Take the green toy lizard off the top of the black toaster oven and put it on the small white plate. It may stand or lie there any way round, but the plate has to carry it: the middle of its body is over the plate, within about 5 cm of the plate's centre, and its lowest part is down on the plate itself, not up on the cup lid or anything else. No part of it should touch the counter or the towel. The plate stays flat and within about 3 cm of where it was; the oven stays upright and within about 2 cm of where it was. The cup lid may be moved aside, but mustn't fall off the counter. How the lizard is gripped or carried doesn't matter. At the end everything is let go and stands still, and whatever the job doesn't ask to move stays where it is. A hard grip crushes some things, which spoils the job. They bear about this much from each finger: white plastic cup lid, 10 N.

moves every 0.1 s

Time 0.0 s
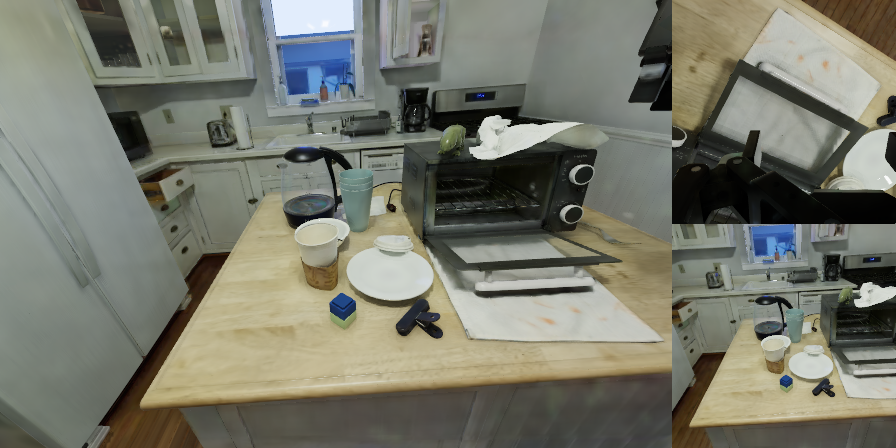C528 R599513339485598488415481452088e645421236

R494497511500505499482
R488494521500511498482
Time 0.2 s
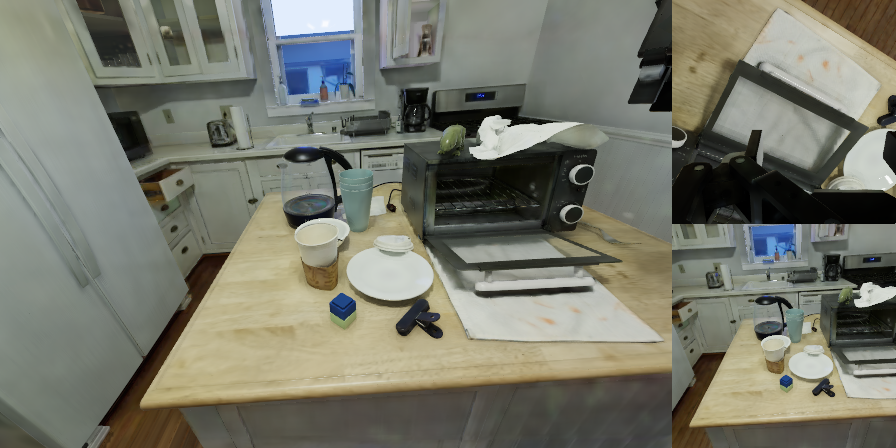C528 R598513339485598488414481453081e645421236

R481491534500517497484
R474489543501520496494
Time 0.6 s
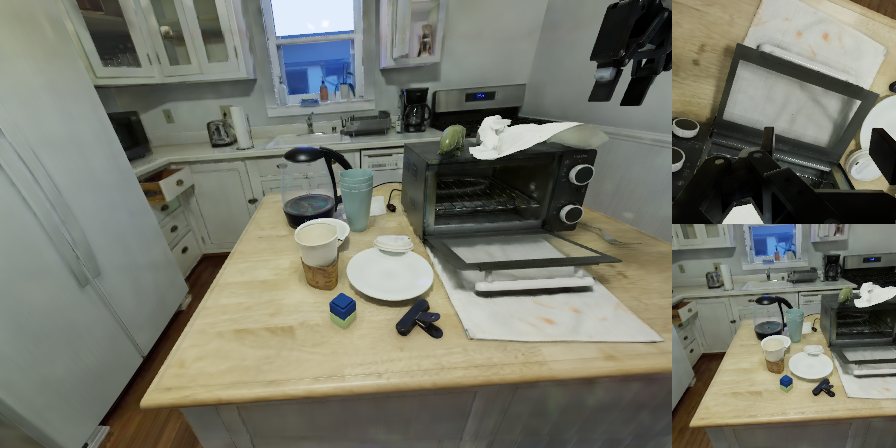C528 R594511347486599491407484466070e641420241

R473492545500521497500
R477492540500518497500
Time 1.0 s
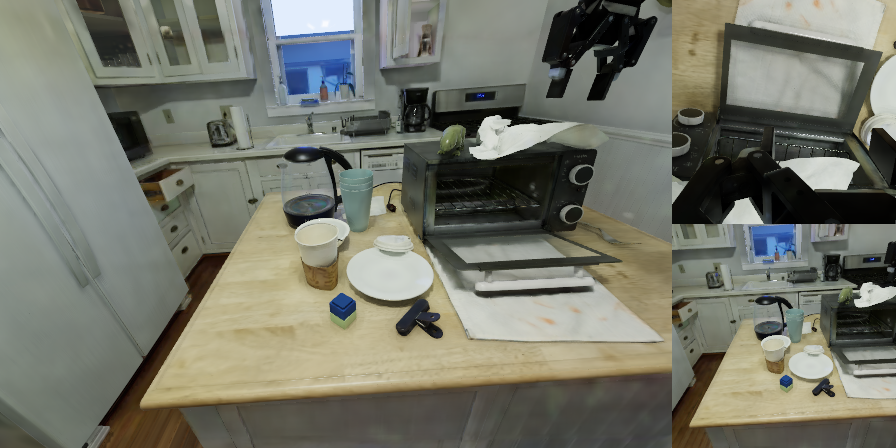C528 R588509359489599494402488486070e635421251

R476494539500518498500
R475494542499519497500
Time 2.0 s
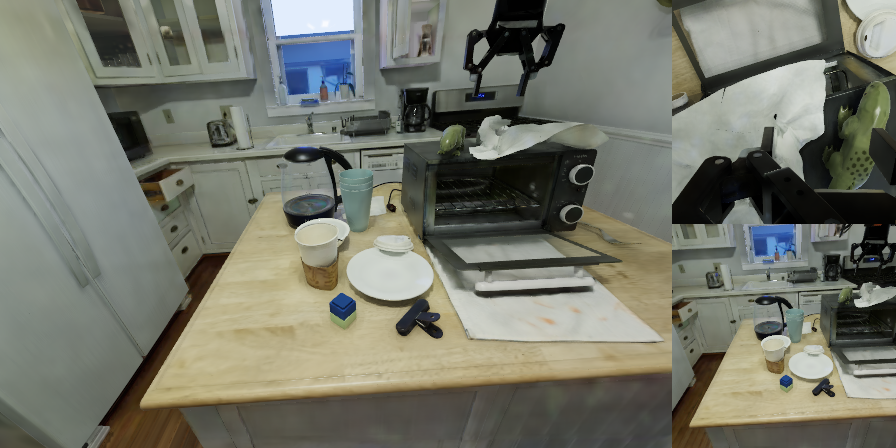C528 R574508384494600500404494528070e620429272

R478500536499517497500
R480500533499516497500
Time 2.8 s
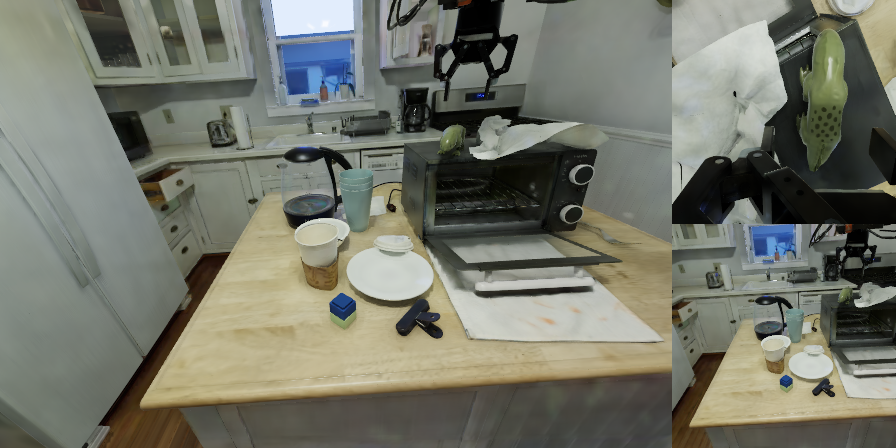C528 R565510398499600501413498550070e611440286

R492497512499507499500
R492498510498507499500
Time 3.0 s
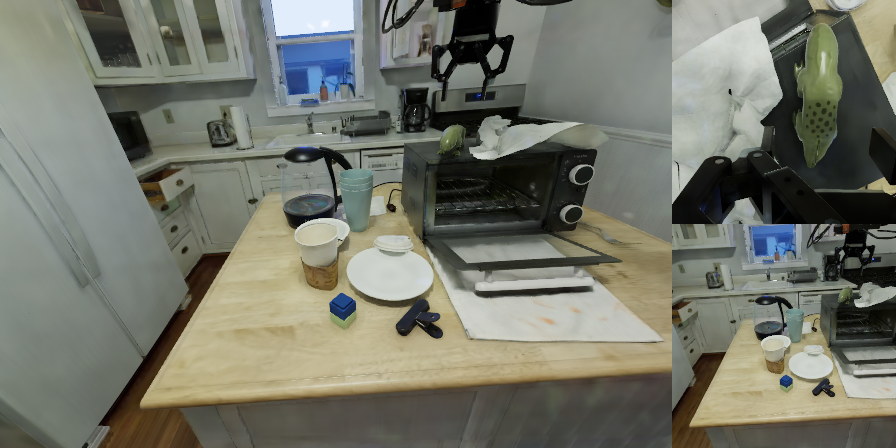C528 R565510400499600501415499552070e610441288

R492498510498506499500
R492498509499506499500
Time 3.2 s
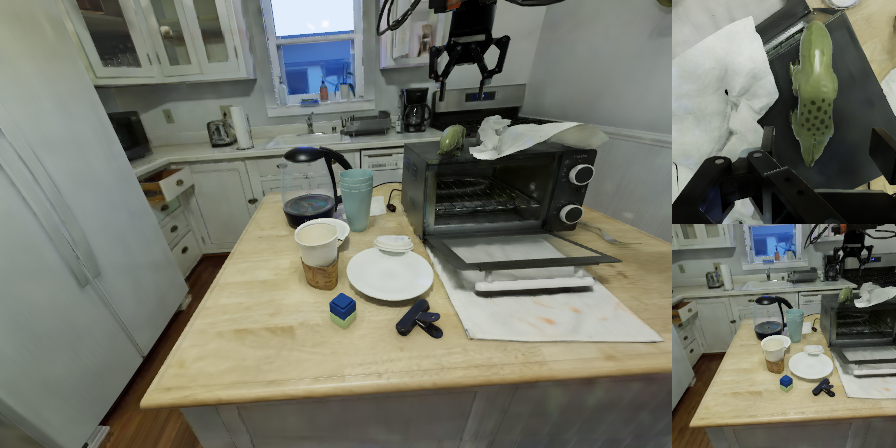C528 R564510401500600501416499554070e609443289

R494498507499504500500
R495498504499503500500
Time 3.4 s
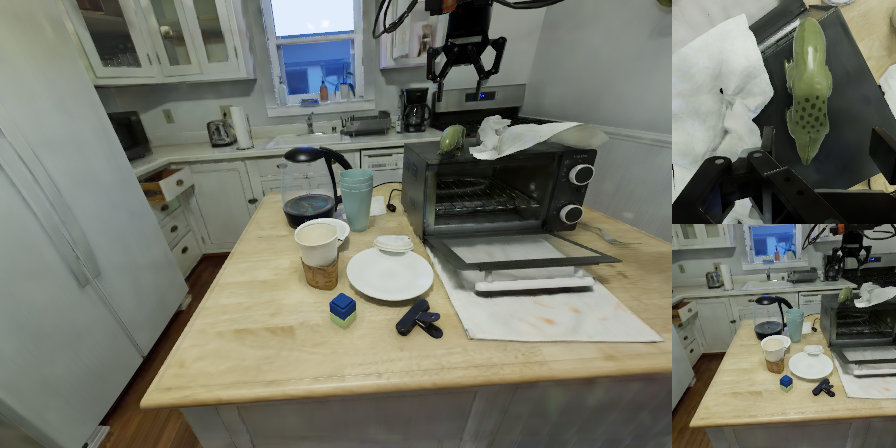C528 R563510402500600501417500555070e609444290

R497497502
R498497501
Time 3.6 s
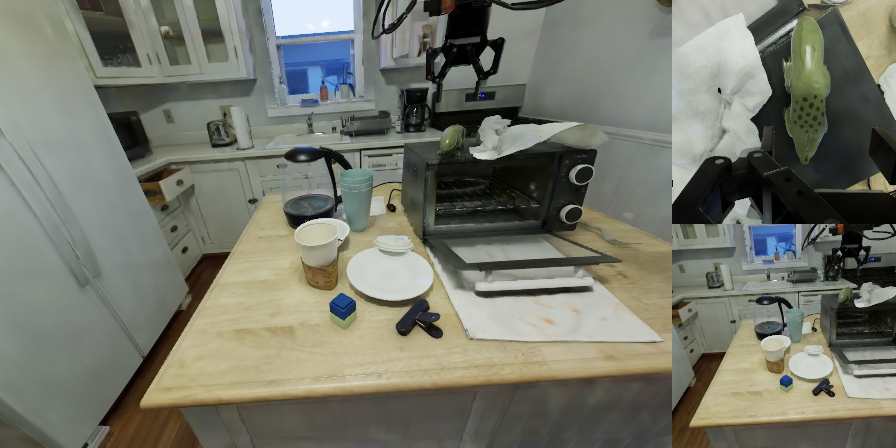C528 R563510402500600501417500555070e608444291

R498497500
R498497500
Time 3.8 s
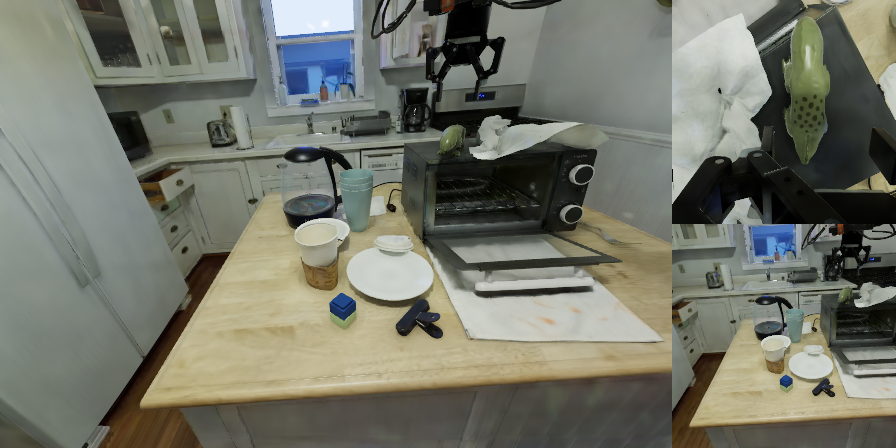C528 R563510402500600501417500556070e608445291

R498497500
R499498500
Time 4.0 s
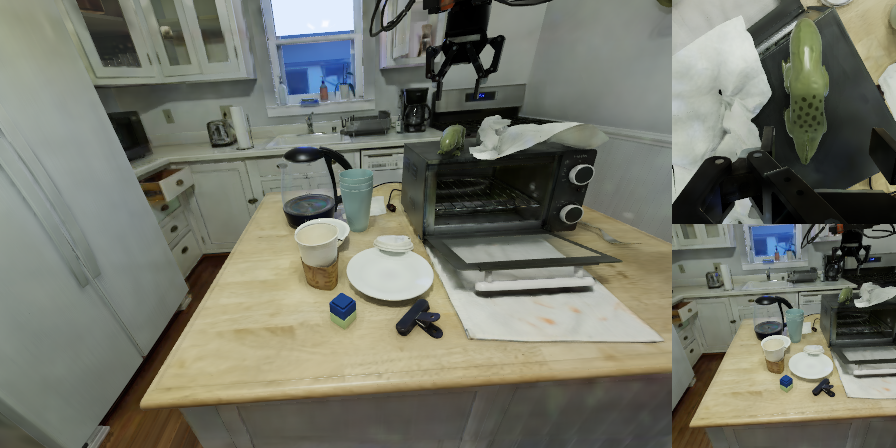C528 R563509402500600500417500556070e608445291

R499500500
hold
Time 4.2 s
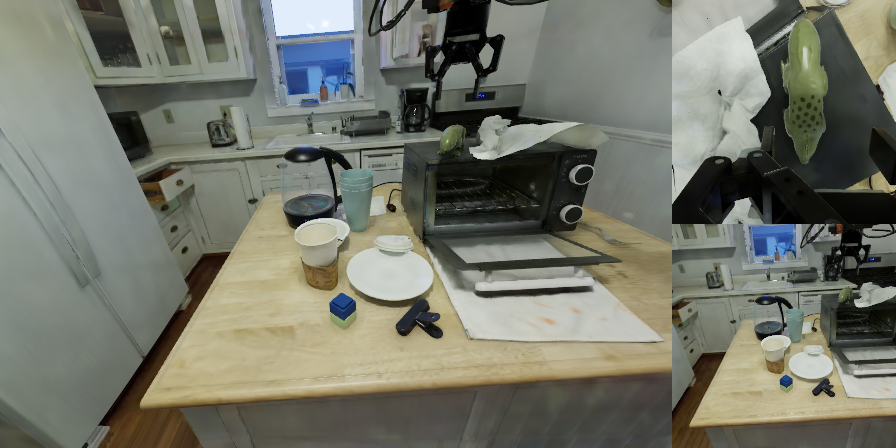C528 R563509402500600500418500557070e608446292

hold
hold
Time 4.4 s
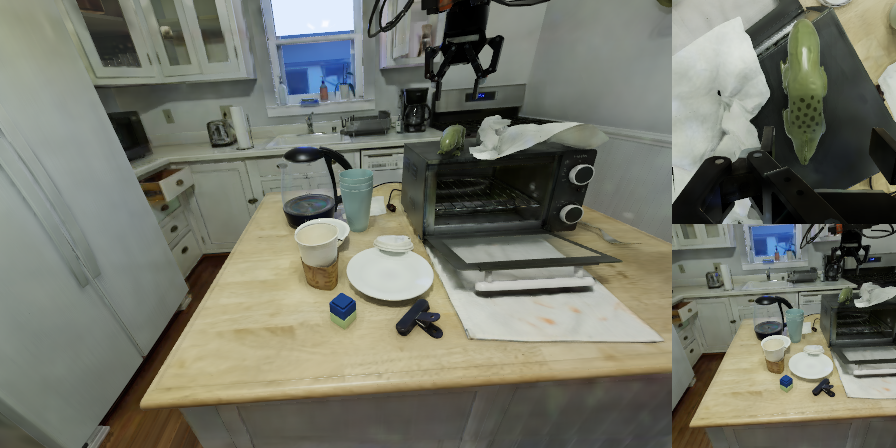C528 R563509402500600500418500557070e608446292

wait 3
R501514497
R503528495500502500500
R503528495
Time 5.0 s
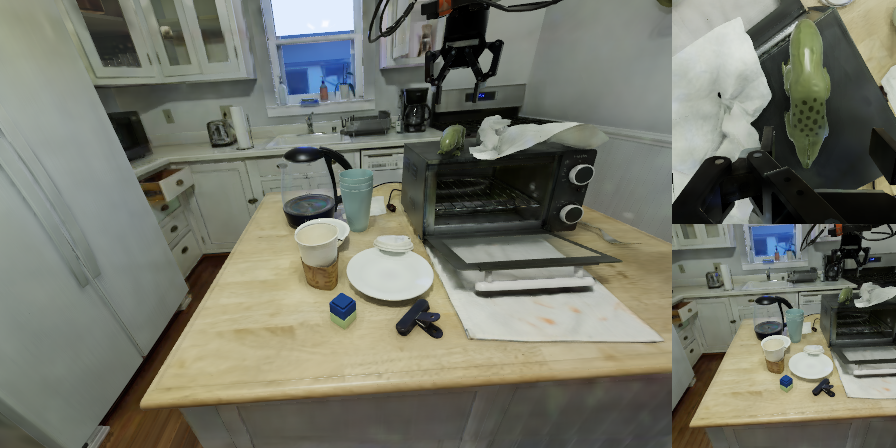C528 R563512402501600499418501557070e607446292

R502533496
R501531497
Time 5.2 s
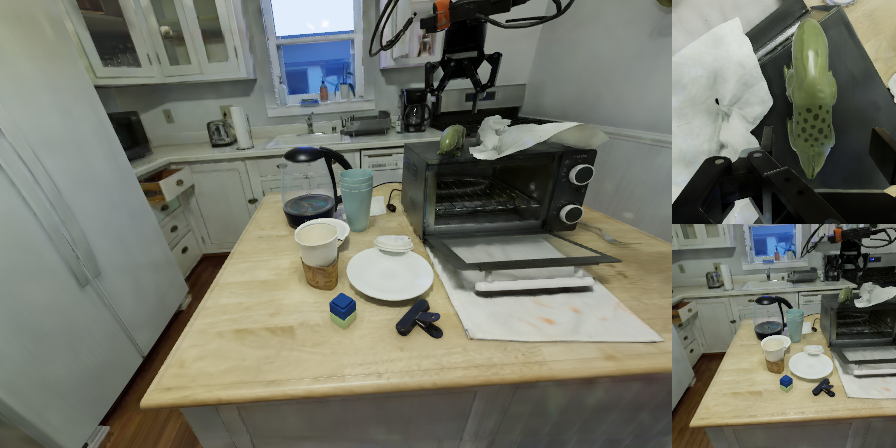C528 R563517402501600499419502558070e607446292

R501529497
R501527497
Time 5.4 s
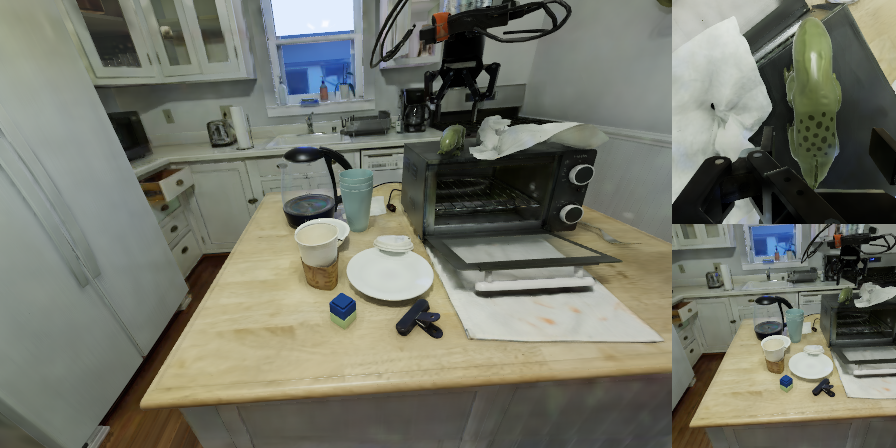C528 R563521402501600498419502558070e607446292

R501523497
R500519497
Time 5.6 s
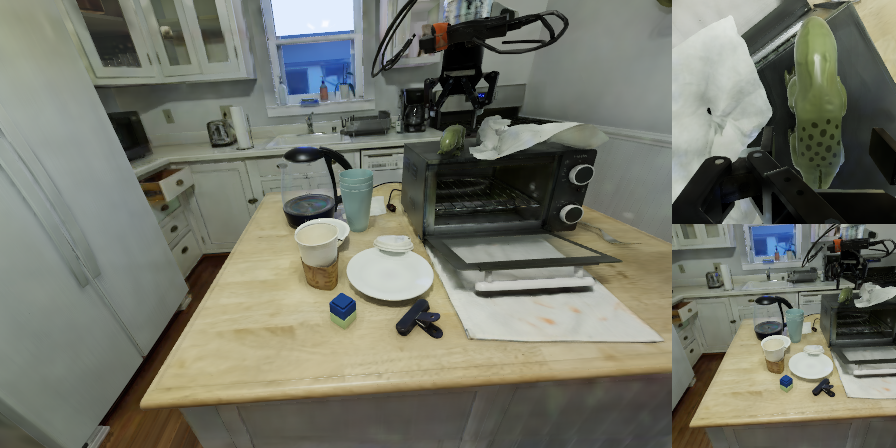C528 R563524402501600498419502558070e607446291

R500516498
R500514498
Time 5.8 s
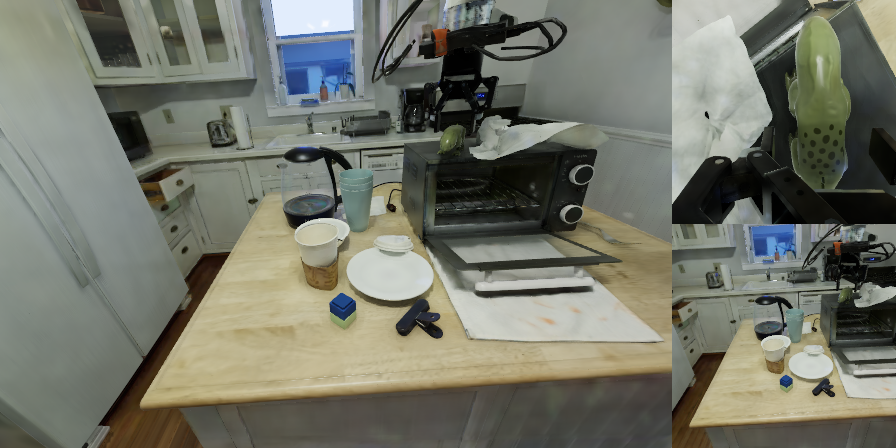C528 R564526401501600498419502559070e607446291

R500513499
R500513499
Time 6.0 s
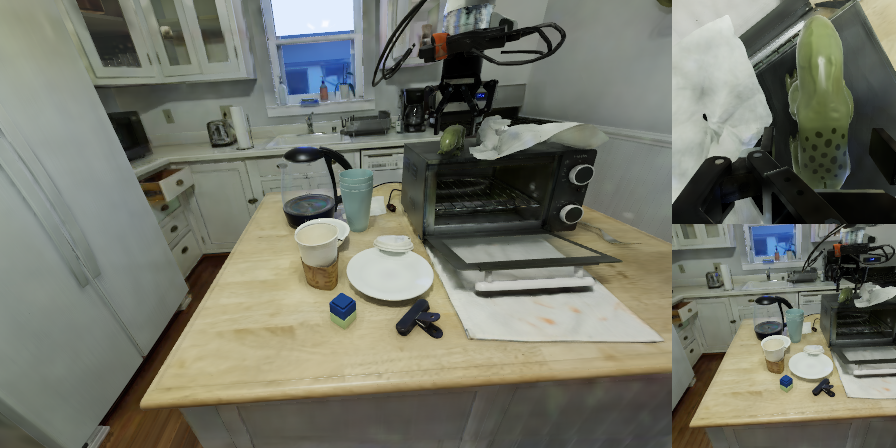C528 R564527401501600498419502559070e607446291

R499513499
R499510499
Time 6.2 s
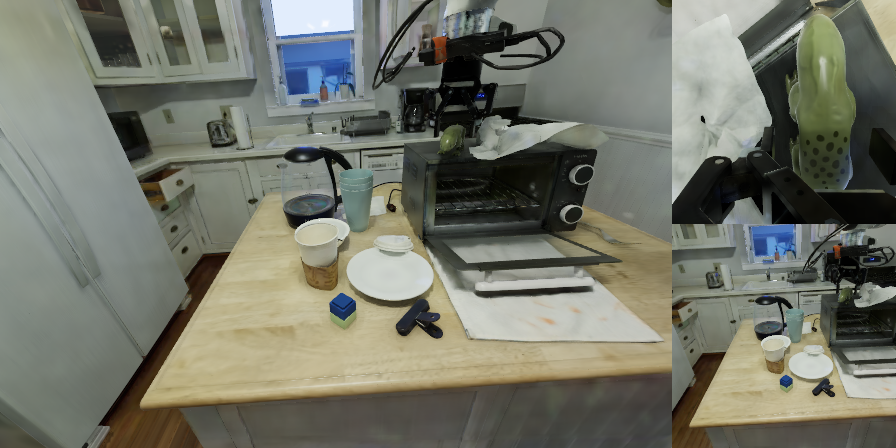C528 R564529401501600498419502559070e607446292

R499507499
R499505499
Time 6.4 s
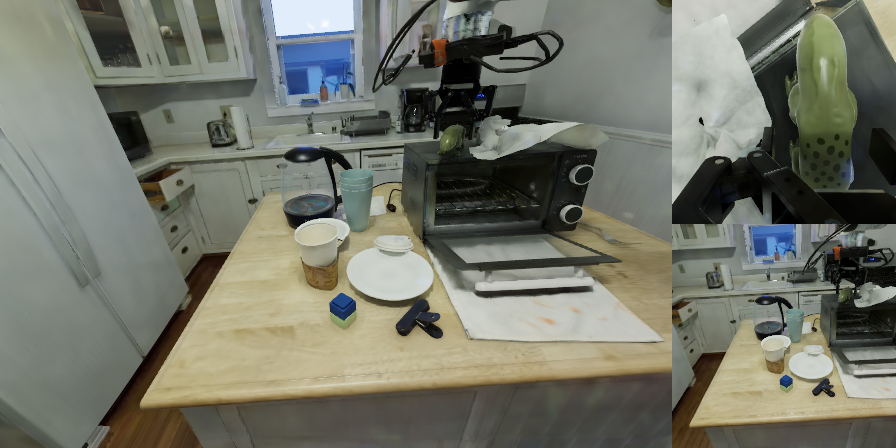C528 R564530401501600499419502559070e607446292

R499504499
R500503498
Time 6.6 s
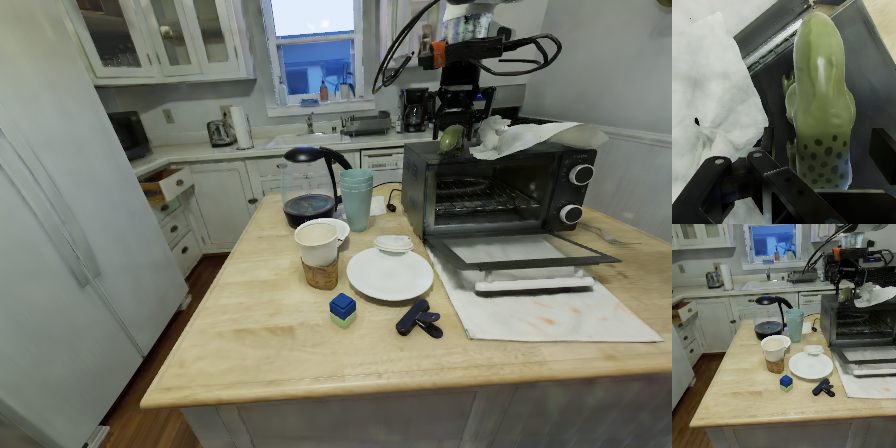C528 R563530402501600499419501559070e606446292

R500501497
R501499496
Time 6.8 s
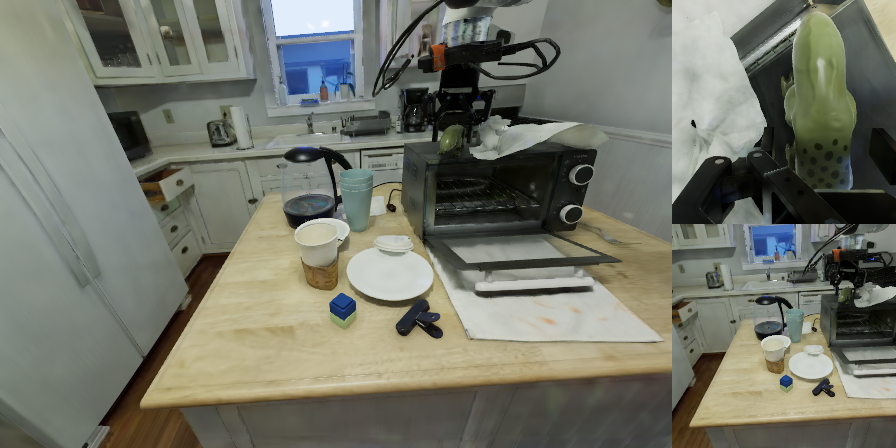C528 R563531402501600500419501559070e606446292

R501497496
R501496497
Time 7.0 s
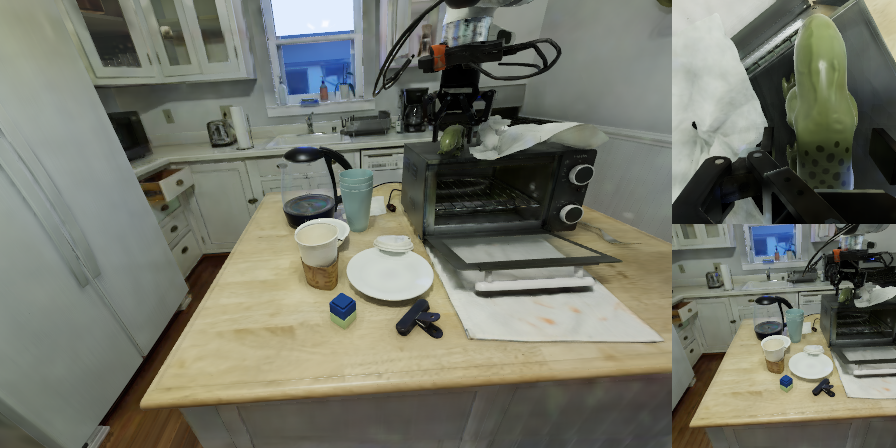C528 R563531401500600500419500559070e607446291

R501496498
R501498499
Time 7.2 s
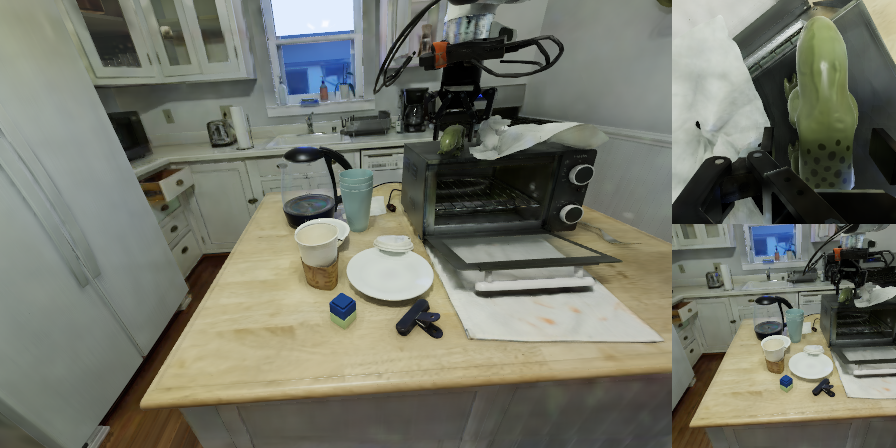C528 R563530401500600500419500559070e607445291

hold
hold
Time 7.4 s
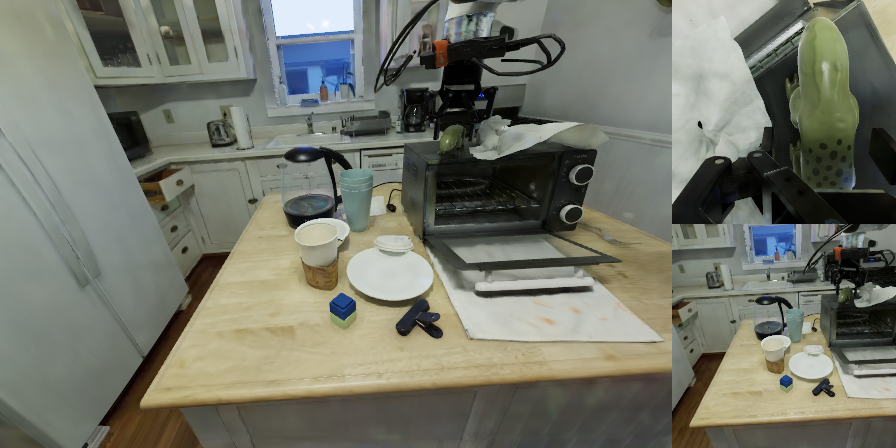C528 R563530401500600500419500559070e607445290

hold
hold
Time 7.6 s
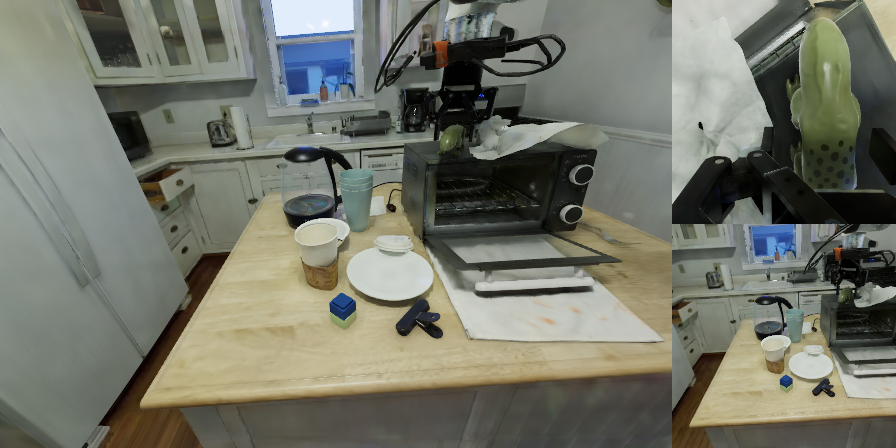C528 R564530401500600500419500559070e607445290

hold
hold
R500500501500500500460
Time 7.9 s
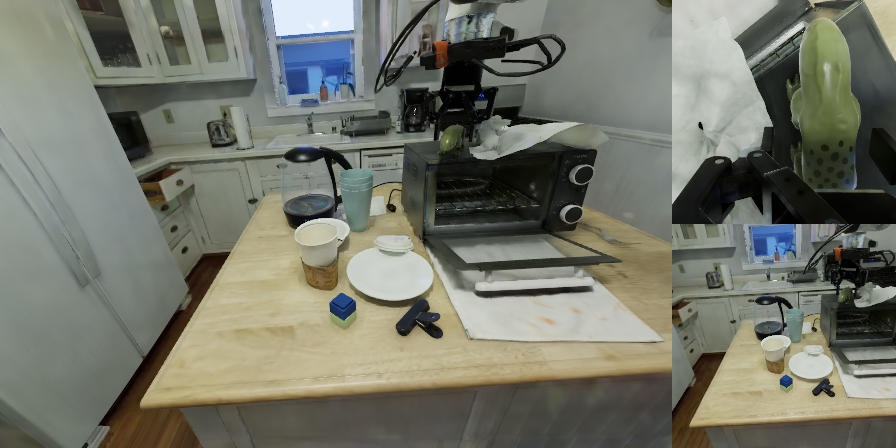C528 R564530401500600500419500559070e607445290

R500500501500500500460
R500500501500500500460
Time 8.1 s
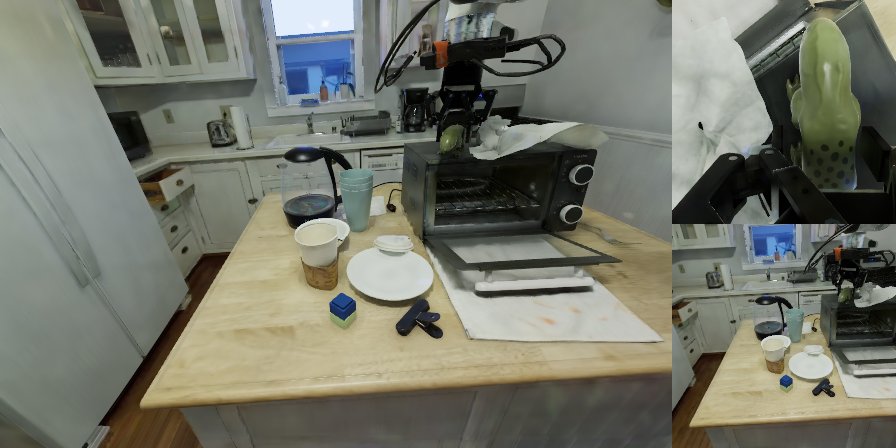C528 R564530401500600500419500559058e607445290

R500500501500500500460
R500500501500500500460
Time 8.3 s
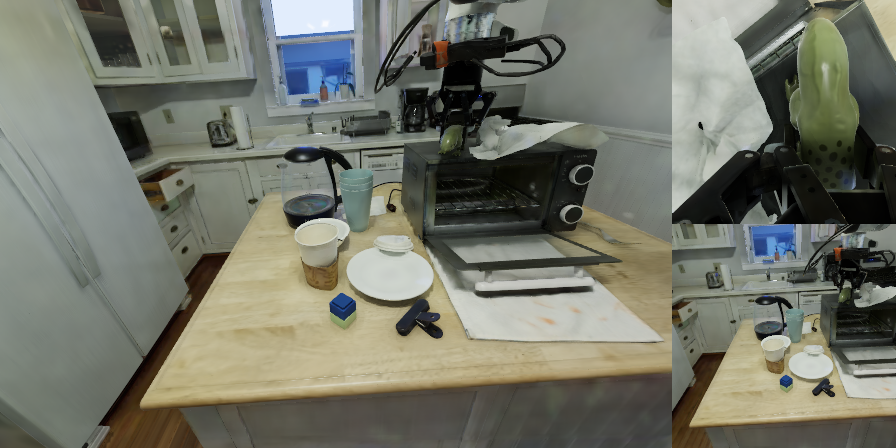C528 R564530401500600500419500559042e607445290

R500501501500500500460
R500501501500500500460
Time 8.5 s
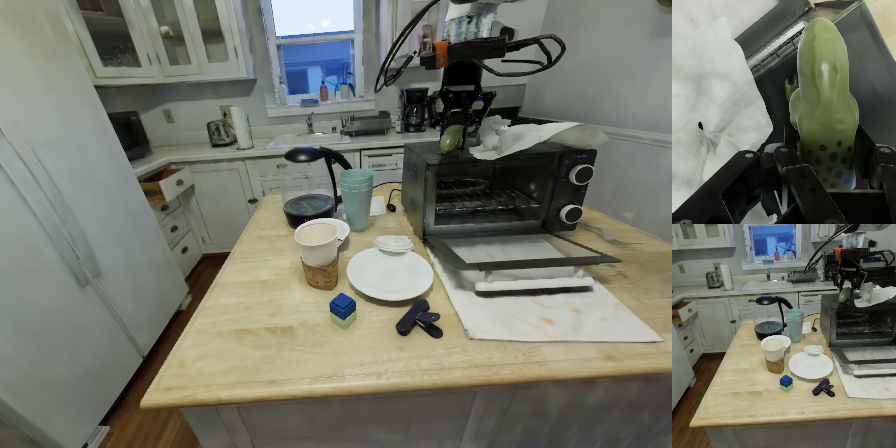C528 R564530401500600500419500559042e607445290

R500501501500500500460
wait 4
R496488497
R492475493
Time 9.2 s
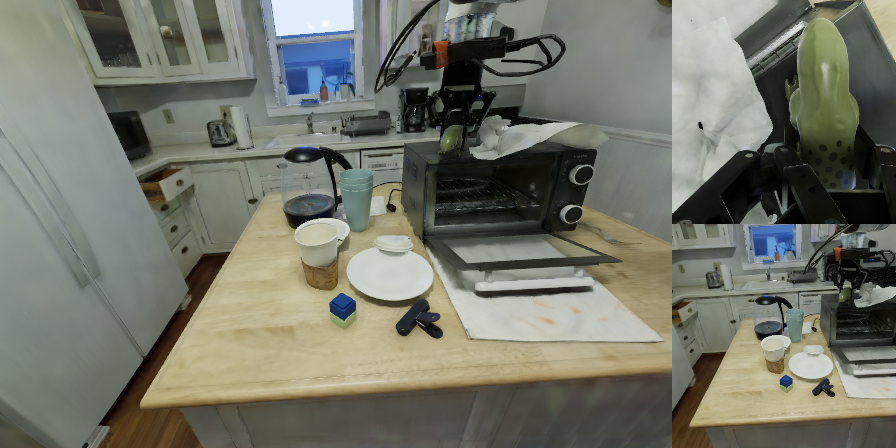C528 R563530401500600500419500559042e607445290

R482469484500503500490
R475465473499507500490
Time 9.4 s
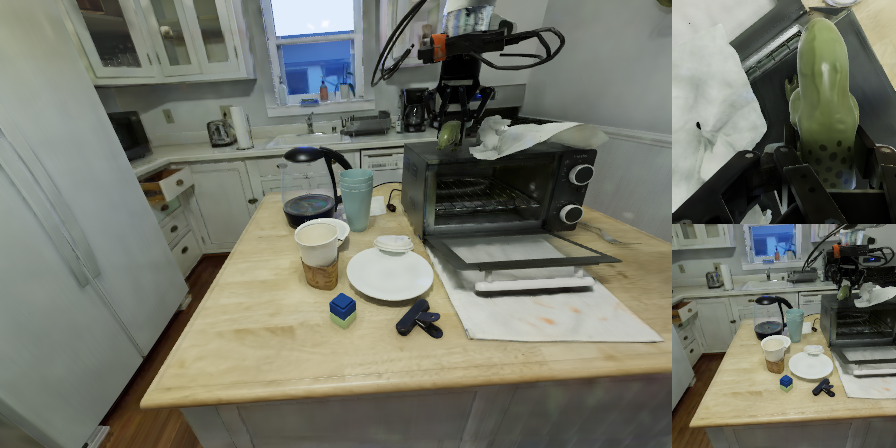C528 R561527400499600501419499559042e607444289

R470466465499510499490
R477474470499509499490
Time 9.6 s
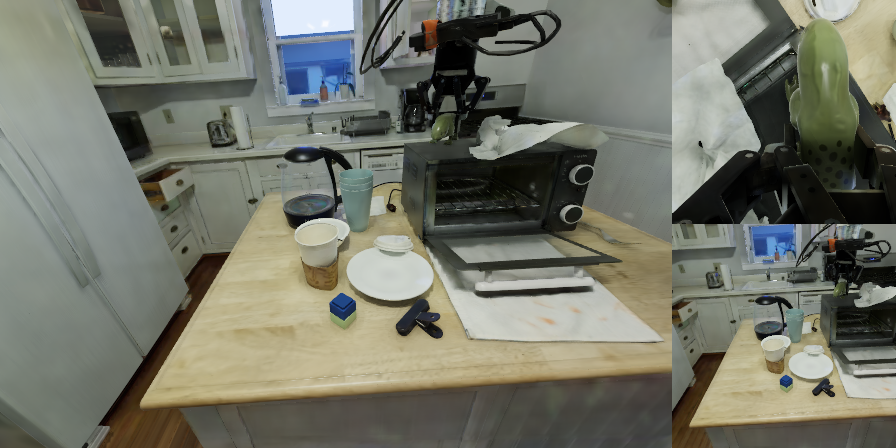C528 R555522396498600501421498561042e606442287

R478482468499510499490
R480488466499512498490
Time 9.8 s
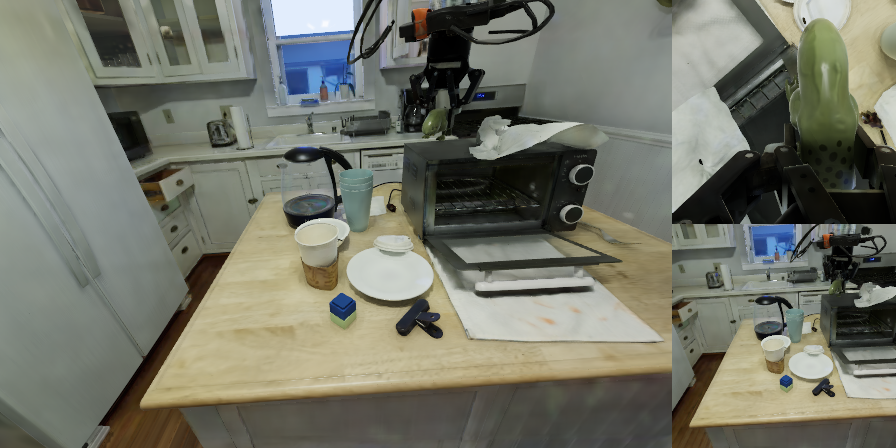C528 R551520393498600501422498563042e605442285

R478492461499514498490
R484493466499511497490
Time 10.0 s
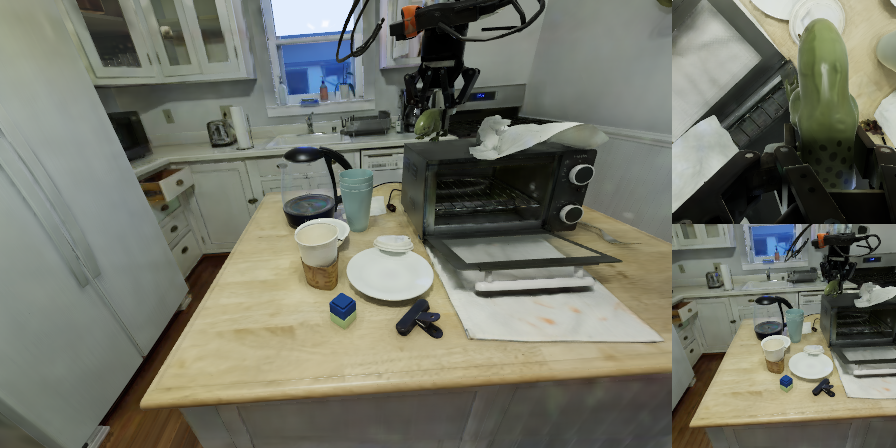C528 R546519388498600500426498568042e604440283

R482495465499511497490
R482497465500512497490
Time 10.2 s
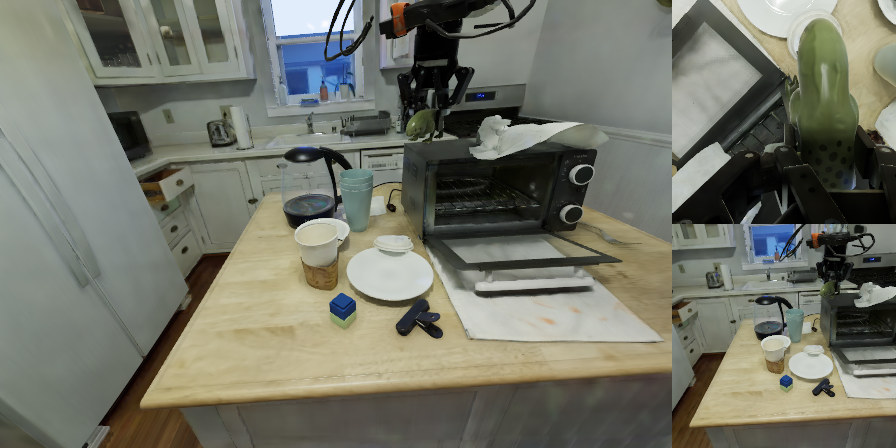C528 R542519384498600499429499571042e603440281

R479500462500513497490
R485499469501511497490
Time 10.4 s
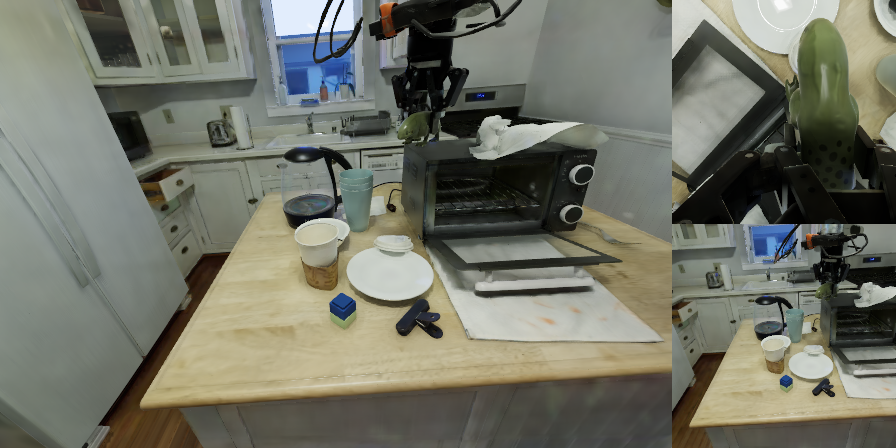C528 R538520379498600498433500574042e603439279

R484503469501511498490
R482506469502512498490
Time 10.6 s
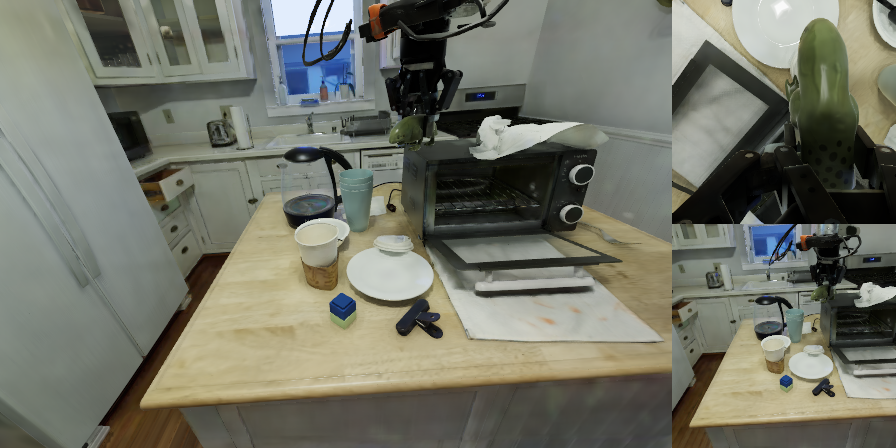C528 R534521375499600498436501577042e602438278

R479509467502513498490
R484507472502511498490
